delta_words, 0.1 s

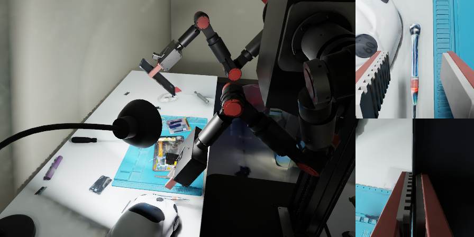R -111 398 989, -71 71 -4, -4 1 100, 2. L -20 530 509, -50 86 6, 14 1 99, 33. Camera 608, 0 53 85, 100 0 0

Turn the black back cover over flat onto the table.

R right 0 tipaway 0 close 2 L tipaway 0 close 1
